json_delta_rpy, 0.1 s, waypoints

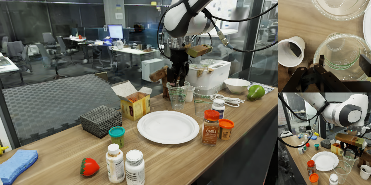R 666 -218 102, 1 0 -100, -2 100 0, 61. Camera 289 432 376, 63 -68 -37, -74 -67 -4

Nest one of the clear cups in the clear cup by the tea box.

{"arm": {"position": {"x": -3.1, "y": 1.2, "z": -1.8}, "rotation": {"roll": 0.5, "pitch": 0.4, "yaw": 0.1}}}
